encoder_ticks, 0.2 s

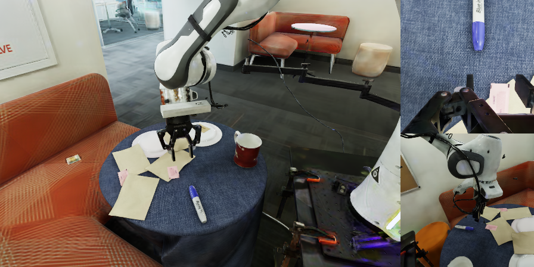R joints -18 33 7 -111 15 129 35, 551 -62 100, -18 31 -93, 86 51 0, 55. Camera 374 494 579, 18 -81 -56, -97 -22 2
1841,2424,2124,786,2220,3516,2441,55

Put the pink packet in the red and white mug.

1813,2531,2129,929,2239,3432,2426,54
